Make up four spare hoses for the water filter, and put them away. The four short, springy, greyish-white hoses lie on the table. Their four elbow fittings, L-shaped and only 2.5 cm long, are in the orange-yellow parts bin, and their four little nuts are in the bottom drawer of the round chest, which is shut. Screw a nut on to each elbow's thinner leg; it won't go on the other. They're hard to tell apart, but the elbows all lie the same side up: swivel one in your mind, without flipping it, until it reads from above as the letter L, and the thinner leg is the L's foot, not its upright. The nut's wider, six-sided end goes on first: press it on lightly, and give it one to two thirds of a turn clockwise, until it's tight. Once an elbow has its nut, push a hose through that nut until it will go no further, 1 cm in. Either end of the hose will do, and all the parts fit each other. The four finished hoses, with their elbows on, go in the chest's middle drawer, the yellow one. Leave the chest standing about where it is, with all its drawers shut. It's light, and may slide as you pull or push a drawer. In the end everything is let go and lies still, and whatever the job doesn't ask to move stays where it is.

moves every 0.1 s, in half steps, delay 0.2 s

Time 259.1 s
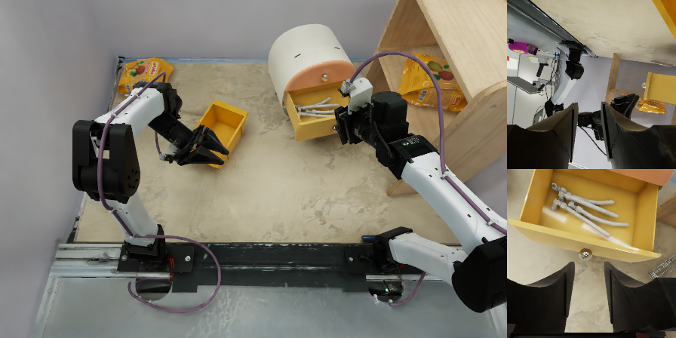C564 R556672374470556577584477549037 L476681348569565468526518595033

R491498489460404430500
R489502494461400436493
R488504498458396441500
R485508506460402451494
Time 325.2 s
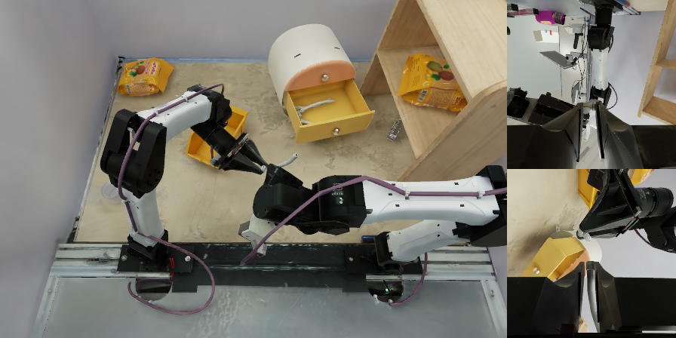C564 R506658328458566562427435520013 L503672335574539445557507582019

R508518508505502487490 L499492498
R509516505502500490490 L498496496
R508510503502500495490 L498498496
R507508501
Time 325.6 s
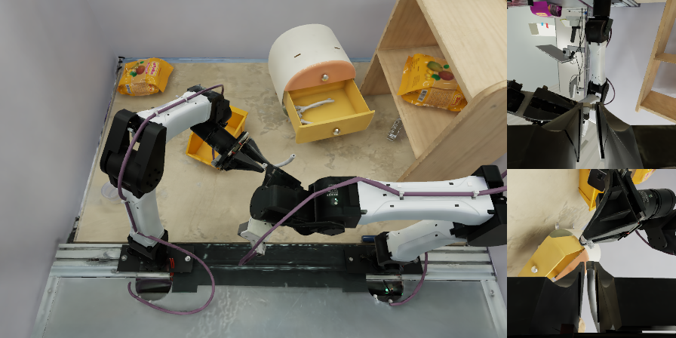C564 R506660329460566564425437519013 L503670335576536446556507583019

R505502502
hold
hold
hold
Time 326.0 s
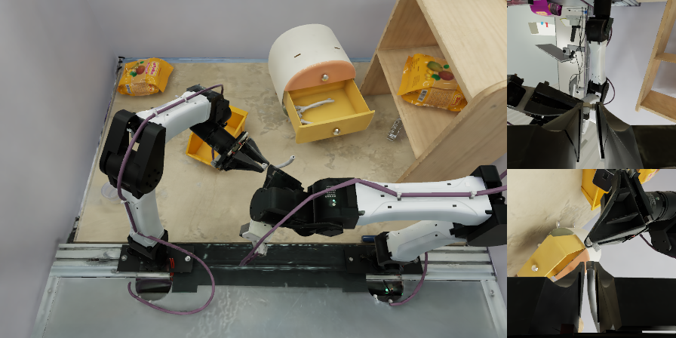C564 R506661329462567564423438518013 L503670335576536446556508583019

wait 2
R516490498
R531482496
R548476495 L497510499513508501490
R556472494 L496516500525516503490
R560478495 L491528499547530504490
R560482493500500494490 L490536502567542505490
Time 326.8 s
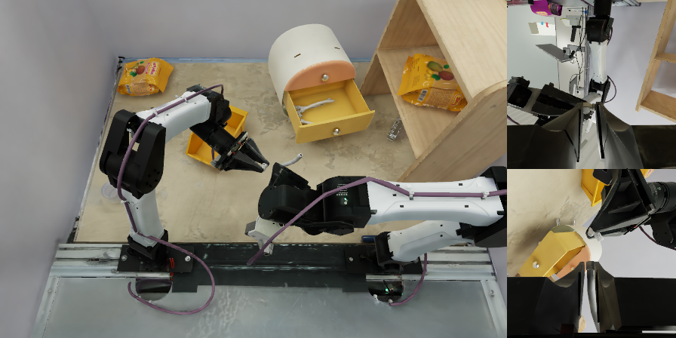C564 R511657329460565564426436518013 L503670334575537445557506582019

R560486493499500492490 L488546503580552506490
R557486492499500492490 L486558502584558509490
R541494494499500492490 L484566502586560510490
R524500495500502494490 L480570510591560510490
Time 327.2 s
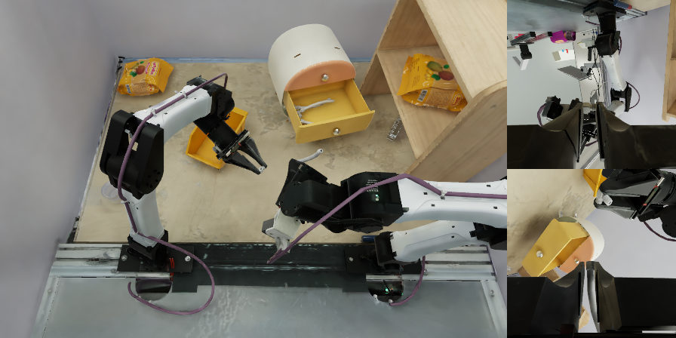C564 R520653328460565564426436518013 L501673334565554447571483568019

R511504495500502494490 L478570515594560509490
R505506496 L477566523600562506490
R500506496 L474564526602562506490
R500504496 L470570527600562506490
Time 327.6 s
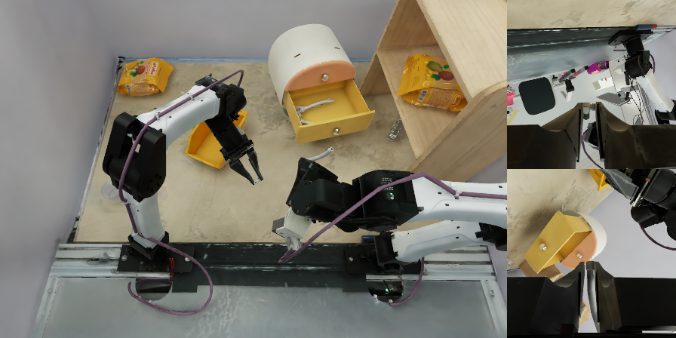C564 R523652329461566565424437518013 L498681332548575455587467537019

R498504496 L467580531599560509490
R498502496 L468582539600558511490
L469582545602556512490
L472578553604556511490
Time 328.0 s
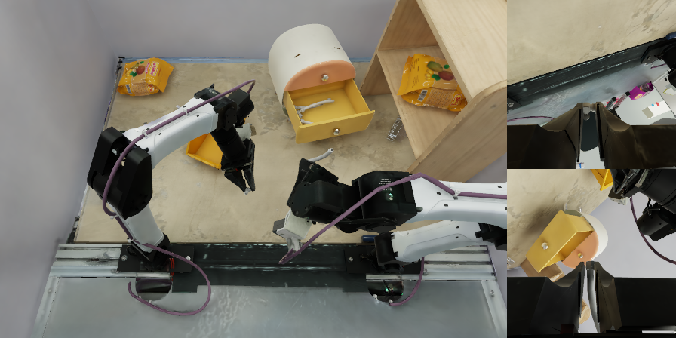C564 R523653328463567564423439519013 L492690330535591476593463496019

R498496501 L474578558606552510490
R498494501 L477576564604550511490
R498494501 L489574567587540512490
R498494501 L501568571572532511490
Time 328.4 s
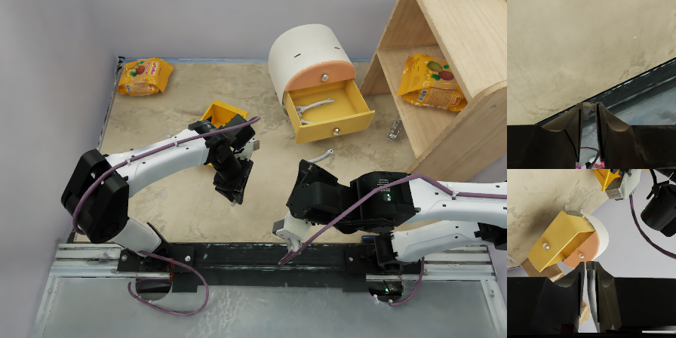C564 R523654328463567564423439519013 L484703327526596504588478458019

R498494501 L514560570548518511490
R497494499 L519558561530510509490
R498496501 L521546552520504507490
L519534542517502504490
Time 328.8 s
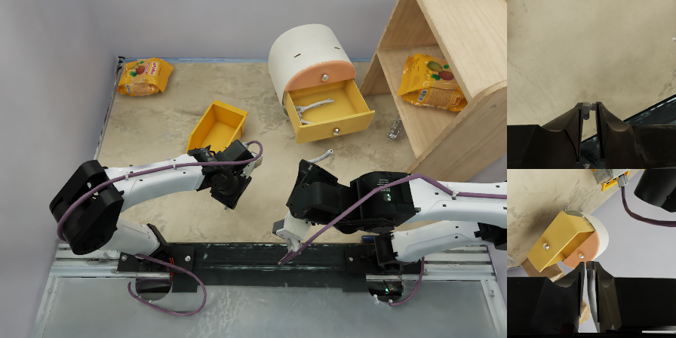C564 R523653328463567564423439519013 L482713331521596520582494443019

L516522534516502502490
L516518533514502503490
L512518530512502504490
L511514528513502501490
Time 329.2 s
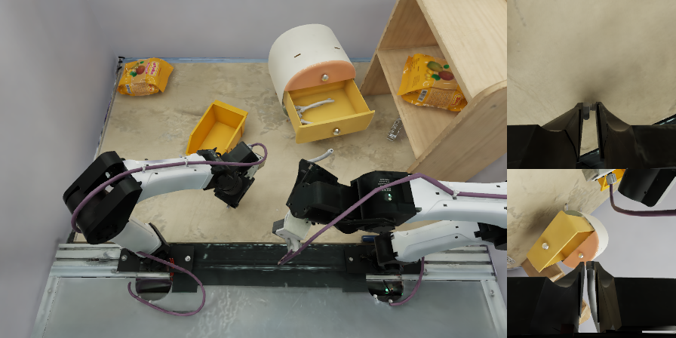C564 R523653328463567564424438519013 L482717333519596521582496443019

L514508529515502500490
L514504529514500498490
L513506527514500498490
L513506525513500501490
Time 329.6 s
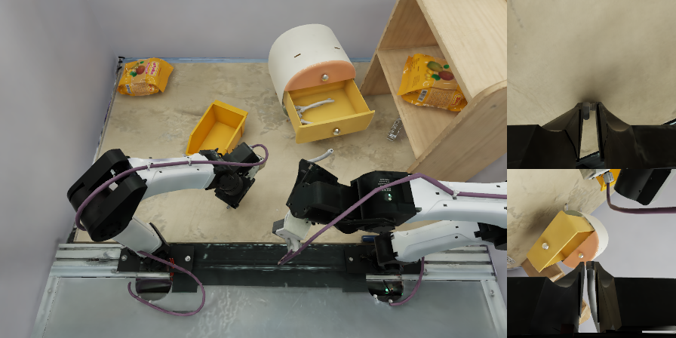C564 R523653328463567564424438519013 L482718333518596520582496442019

L512506523513500499490
L509506516509500501490
L505500513
L502500506
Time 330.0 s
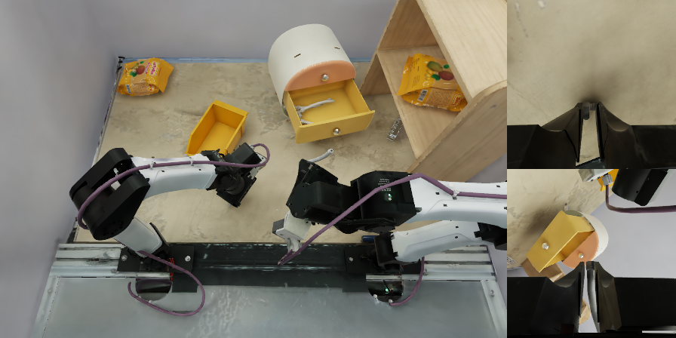C564 R523653328463567564424438519013 L483719335518595525582499442019

hold
hold
hold
L498500496
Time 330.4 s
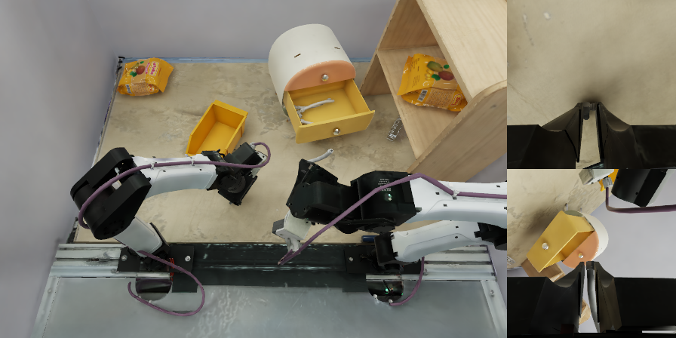C564 R523653328462567564424438519013 L484719336519594527582500442019

L498500496
L498500496
hold
hold
L498500496
L498500496
L498500496498500501520
L498500496498500501520
L499500498498500501518
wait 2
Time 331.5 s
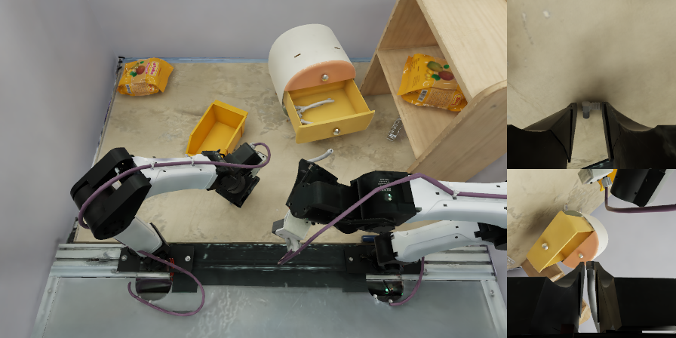C564 R523653328462567564424438519013 L484719336518595526582500442036

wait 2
L503498501
hold
L503492503
L503486503496500502500
L503486503492500506500
L506486504486500508500
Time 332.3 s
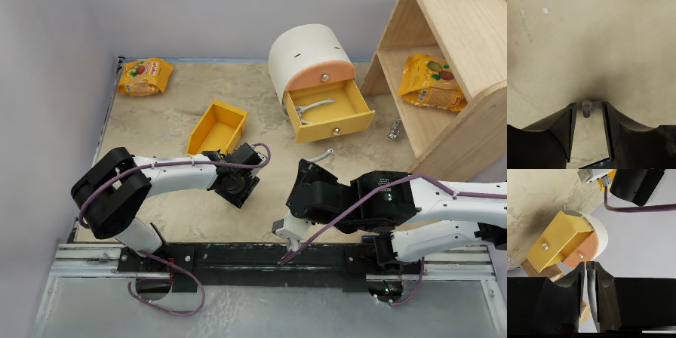C564 R523653328462566564424438519013 L483719335517595525582501442037

L508490503482502509500
L503494501481502512500
L498496501479500513500
L496494502481498512500
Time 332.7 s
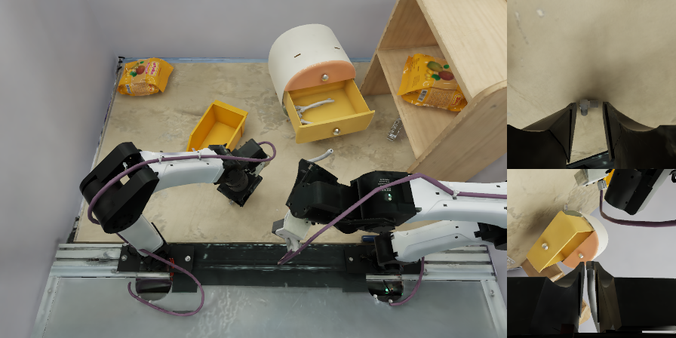C564 R523653328462566564424438519013 L485718335512598518581501441037

L494494502481498512500
L496494500481500512500
L496494500481500512500
L496494500479500513500
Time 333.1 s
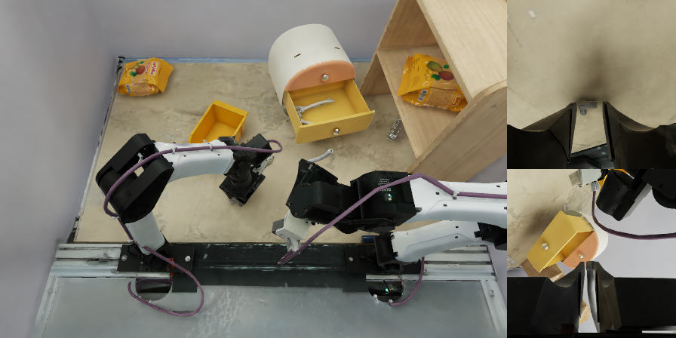C564 R523653328462566564424438519013 L485719336506599509581501441037

L494494500479498513500
L494496500479498513500
L491498499484498509500
L490498498490500506500
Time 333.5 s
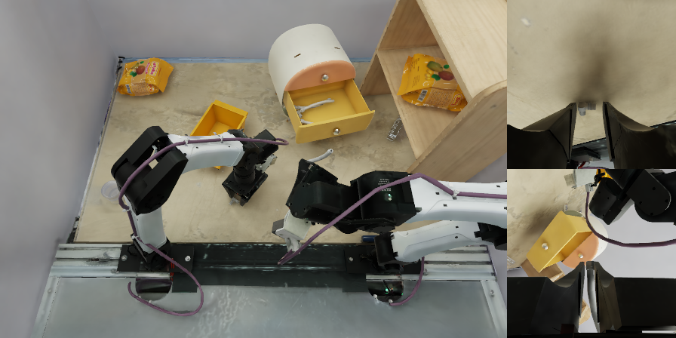C564 R523653328462566564424438519013 L486719336501600502581501441037

L492496497494500502500
L496494500
L496494502
L496494502
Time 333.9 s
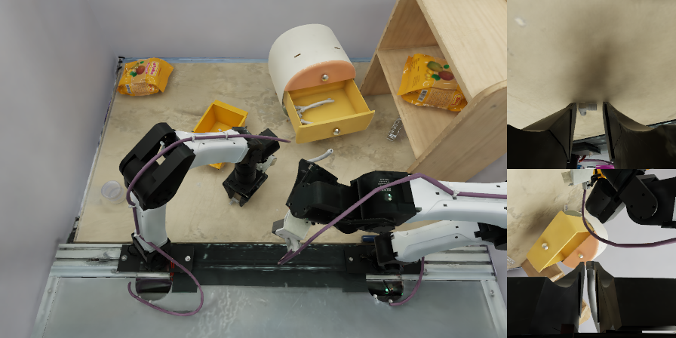C564 R523653328462566564424438519013 L485720336497600498581501441037

L496494502
L496494502
L497494503
L499494503
L502494504
L503496503
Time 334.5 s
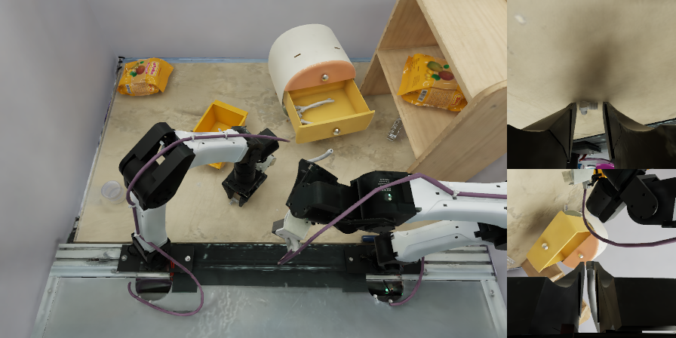C564 R523653328462566564424438519013 L484720335497600496581500441037

L503498503
hold
hold
L501502502500500500495
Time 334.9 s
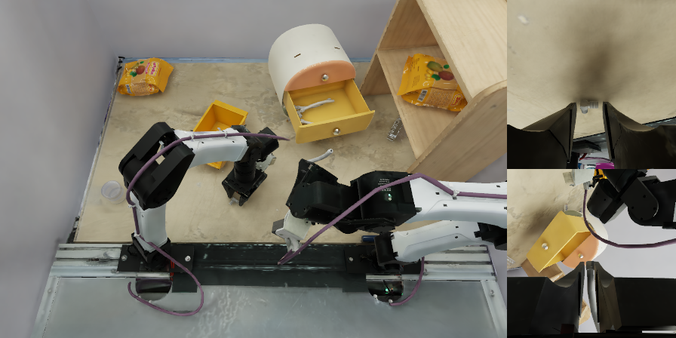C564 R523653328462566564424438519013 L484719336497600496581500441037

L500504500500500500495
L500506500500500500493
L500508500
L500508500500500500494
L500508500
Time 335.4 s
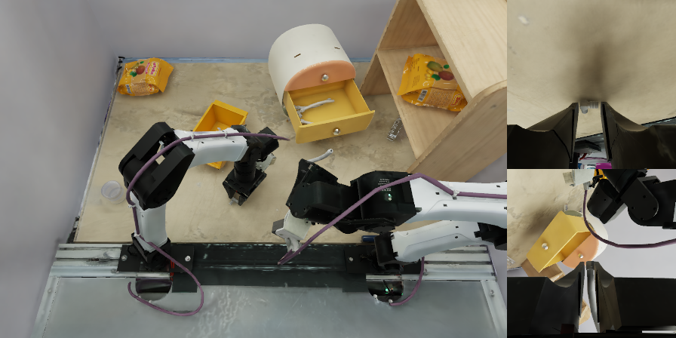C564 R523653328462566564424438519013 L484719336497600496581500441030

L500508500
L500508500
L500508500
L500508500
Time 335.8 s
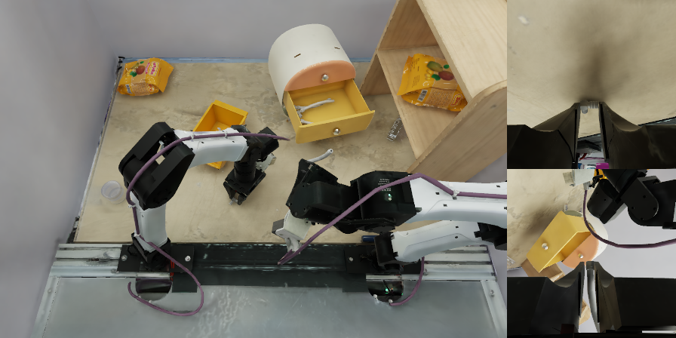C564 R523653328462566564424438519013 L484719336497600496581500441027

L500506500500500500474
L497504499500500500474
L497502497498500501483
L497502497498500501483
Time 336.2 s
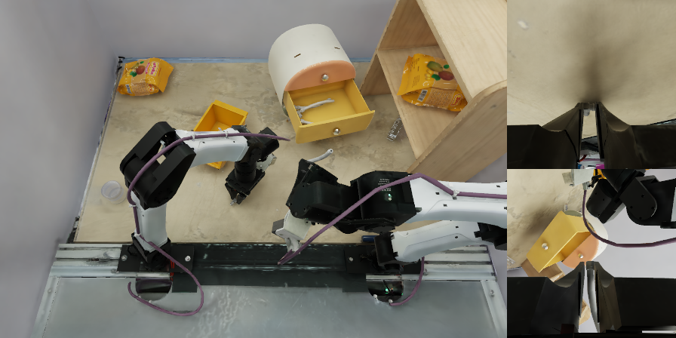C564 R523653328462566564424438519013 L485720336498600497581500441018

L496502495498500501483
L497492497
L497480497
L497466497
L497452497
L500434500
L506418504
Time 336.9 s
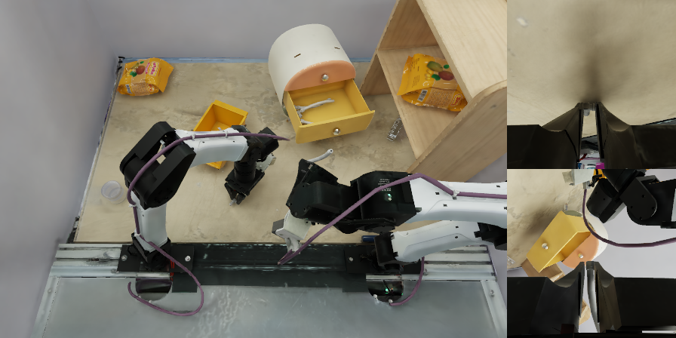C564 R523653328462567564424438519013 L484719335496600495581500441018

L507426506505500496490
L503442503
L499462498
L499472498
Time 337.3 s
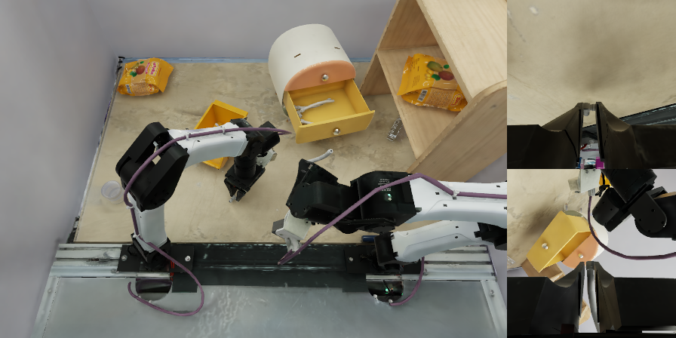C564 R523653328462567564424438519013 L485713336497600496581500441019

L503472501
L503474503
L506474504
L506480504
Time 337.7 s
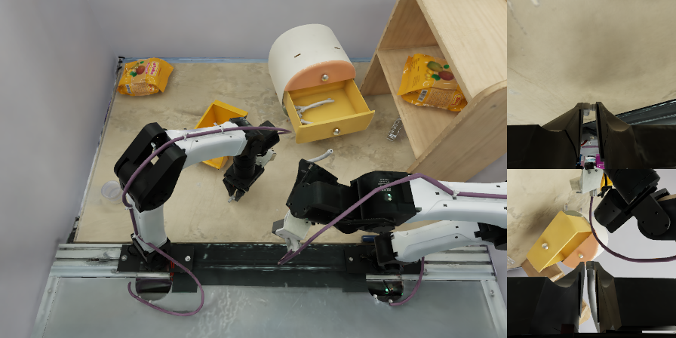C564 R523653328462567564424438519013 L484712335496600494581500441019

L503490503
hold
hold
hold
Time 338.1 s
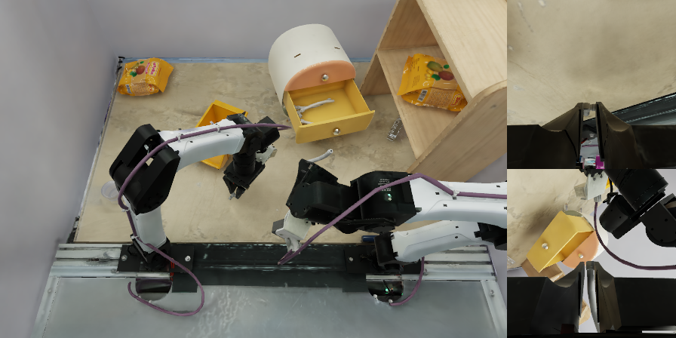C564 R523653328462567564424438519013 L485709336498600496581500441019

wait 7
L508490499494486496490
L518478497488474492490
L535452496479450485490
L548432495469432478490
L552422489460418476490
L555420482451412477490
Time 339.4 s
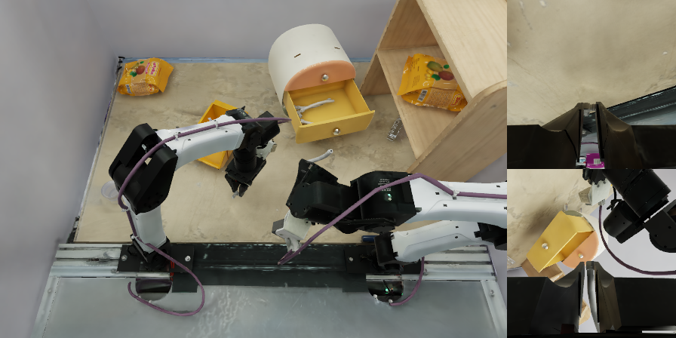C564 R523653328462567564424438519013 L489703337506600493589492455018

L557418474443410478490
L563414474439410478490
L564410476433412480490
L566408477430412481490
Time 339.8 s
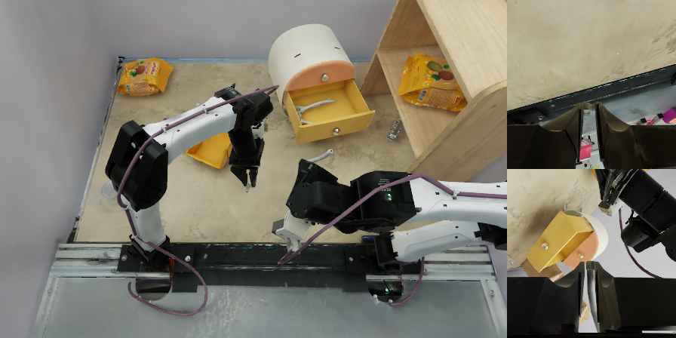C564 R523653328462567564424438519013 L497691337524595481597475496018

R501490491503510501490 L568404481426416483490
R501480482503522503490 L570402482421418483490
R497478482508528503490 L569398484418420484490
R495474489509532507490 L571396488416422485490
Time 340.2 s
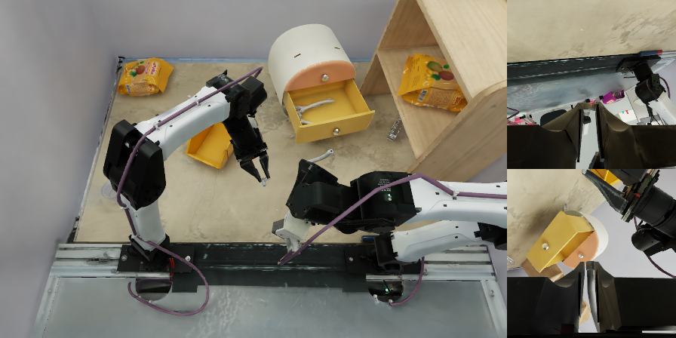C564 R523653327463567565424439520013 L506678335542585468587472540018

R502486504509528507490 L560404493423434486490
R503490512509522507490 L552410496434444488490
R498494516508514508490 L537428500456462488490
R492500518507510506490 L524444501475476487490
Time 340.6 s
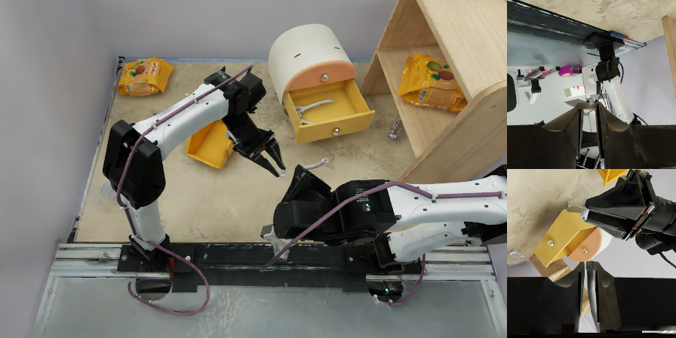C564 R521653325470565570426438526013 L514669333556571457568490573018

R491500515504508505490 L515456500486488488490
R494502511505508502490 L510464498493494488490
R497500508504506500490 L507470497495496489490
R497500508504504500490 L506470498497498488490
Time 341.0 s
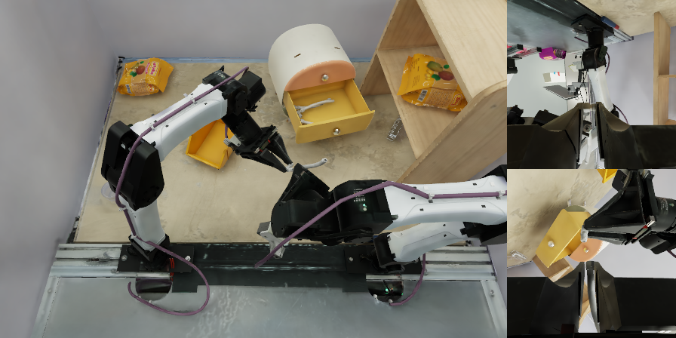C564 R520653325469564571428436527013 L516666334560567456561497579019

R499498507504504500490 L504474498498498490490
R499498507504504500490 L502480499499500492490
R500498506504504498490 L501490502
R500500506 L501496502
